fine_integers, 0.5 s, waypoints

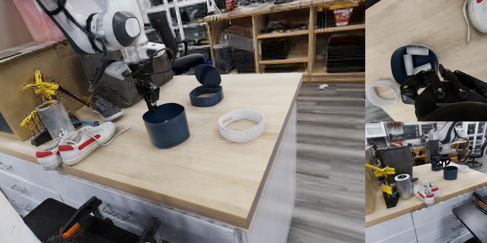R 553 112 102, -2 0 -100, 42 91 0, 20. Camera -24 -415 431, 72 52 -47, 48 -85 -21
55322,11162,10174,-6724,-30488,-6,1956

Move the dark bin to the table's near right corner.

55943,11281,8774,-6834,-30678,-103,2019
